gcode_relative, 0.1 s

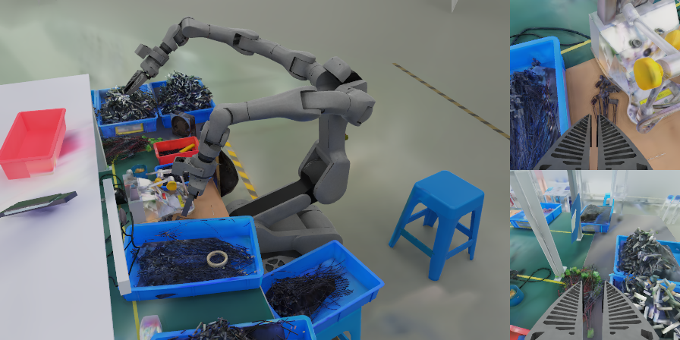R 778 -483 261, 76 13 -64, 17 -99 0, 34. L 694 226 78, 35 -8 -93, -41 -91 -7, 10. Camera 886 1480 1111, -28 -77 -56, -94 34 0

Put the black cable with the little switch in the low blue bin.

T1 G91 G1 X0.0 Y0.0 Z0.0 A0.0 B0.0 C0.0 S33.5
T2 G91 G1 X0.5 Y-0.3 Z-3.3 A-0.1 B-0.2 C1.3 S10.4
